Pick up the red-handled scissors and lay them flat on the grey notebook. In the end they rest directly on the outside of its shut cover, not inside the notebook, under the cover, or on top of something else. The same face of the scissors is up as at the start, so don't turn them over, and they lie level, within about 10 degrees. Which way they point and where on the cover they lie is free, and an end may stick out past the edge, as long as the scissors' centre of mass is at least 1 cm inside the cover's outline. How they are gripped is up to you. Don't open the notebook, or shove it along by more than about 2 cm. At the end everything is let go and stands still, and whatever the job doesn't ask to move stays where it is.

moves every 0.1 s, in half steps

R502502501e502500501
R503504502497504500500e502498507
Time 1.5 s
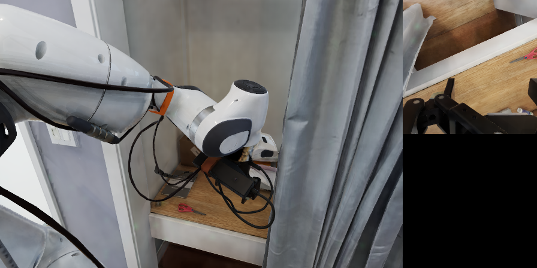C526 R518623390495597524424481562088e435525299

R507508508496508499500e508496516
R510514513491514498500e512494527
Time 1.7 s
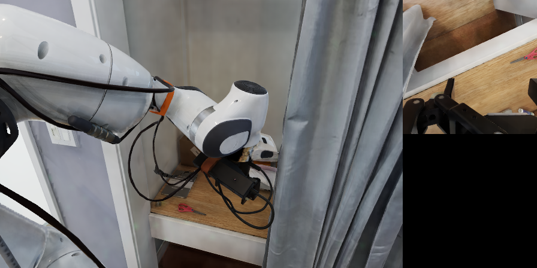C526 R517624390494597523425481563088e435525299

R518520519487518498500e518492539
R526528525484524495500e524492554
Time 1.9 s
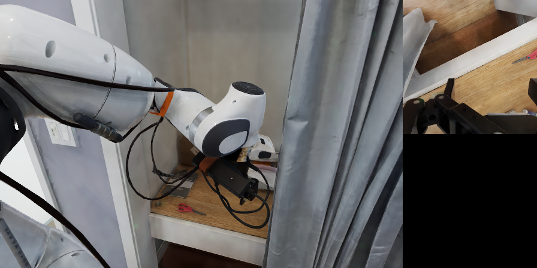C526 R517625391495598521428482567088e436525301

R534534531480528493500e532490567
R537540538479532491500e537492576
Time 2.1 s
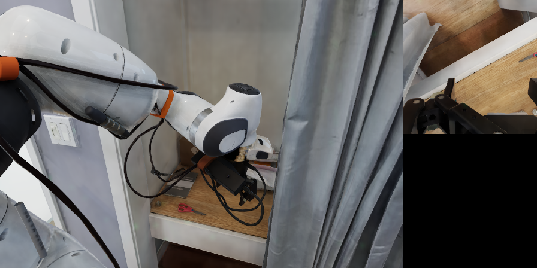C526 R518627392497598518431485571088e437525303

R539546545478534493500e544494584
R537552551479536491500e551498592
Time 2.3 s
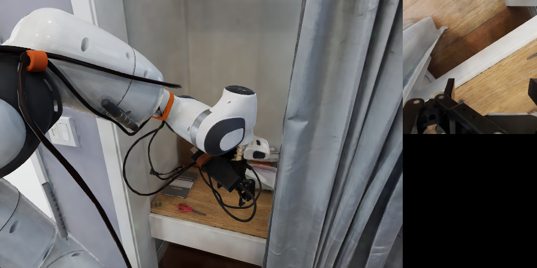C526 R519632396500599512438491578088e440524310

R536560558479538491500e555502597
R534568564480540490500e559506600
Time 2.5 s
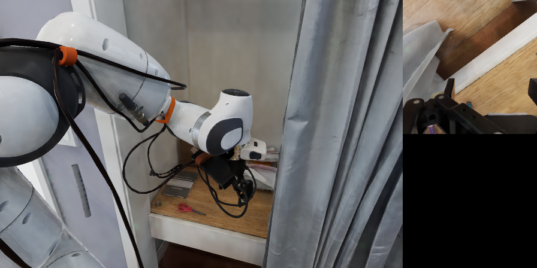C526 R520636400503600507445496584088e443524316

R528576572482542491500e565512602
R522582577484542491500e568518602
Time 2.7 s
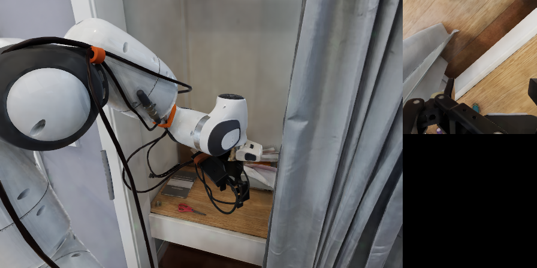C526 R520642404505600502454501589088e447525322

R514588584488542493500e571524602
R506594588490542493500e573532599
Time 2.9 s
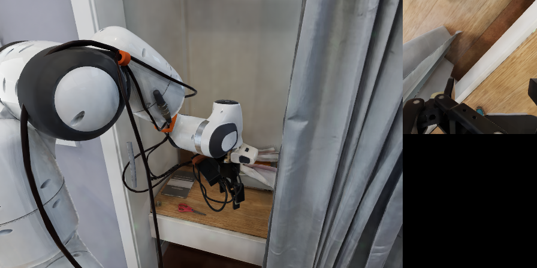C526 R520648410506600498464504593088e451526329

R497598590492542494500e575538597
R487600593496542495500e575544593
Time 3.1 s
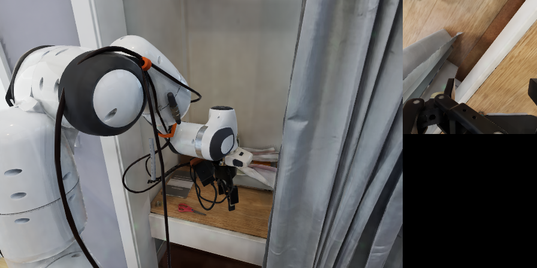C526 R518656416507600495473507596088e456528335

R479602597500542497500e576548588
R472602597501542498500e577554581
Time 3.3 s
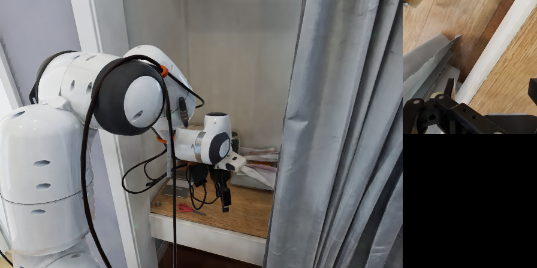C526 R514663422507600494483507598088e460531341

R465600596503542502500e577558577
R456598594505542504500e574562571
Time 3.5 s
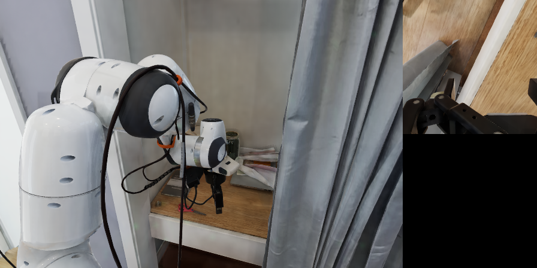C526 R510671428506600493493507600088e465535347

R451592594508542506500e572564564
R445586592510542507500e568564559
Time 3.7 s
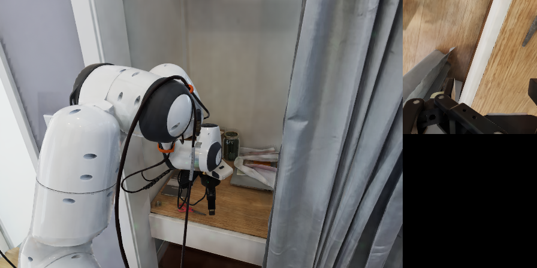C526 R506676433505600494501506600088e468538350

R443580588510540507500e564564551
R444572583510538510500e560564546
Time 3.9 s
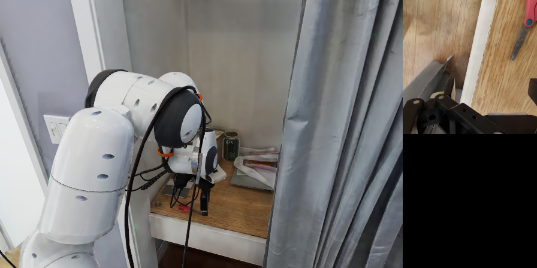C526 R499684439501600496513504599088e473543355

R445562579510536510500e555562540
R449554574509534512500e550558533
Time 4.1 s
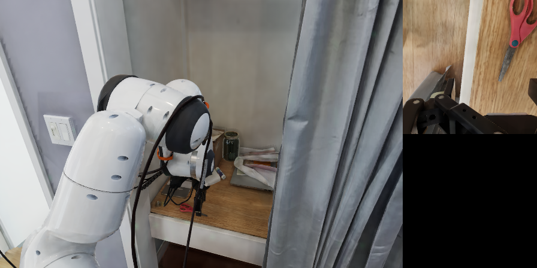C526 R494688444498600498521503598088e476547358

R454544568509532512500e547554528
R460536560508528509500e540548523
